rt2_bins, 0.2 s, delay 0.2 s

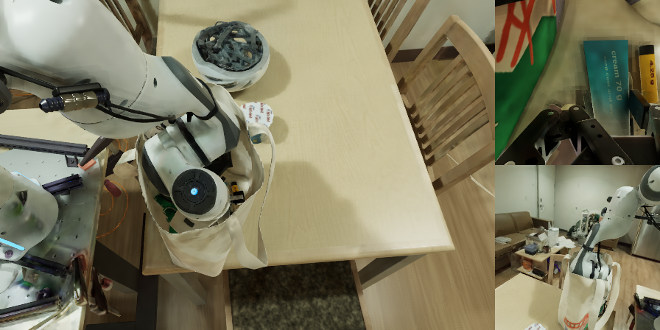R 418 39 29, 3 32 -95, 99 9 7, 50. Camera 479 -295 852, 2 47 -88, 100 -6 -1

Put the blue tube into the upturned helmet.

0 128 128 128 128 128 128 113
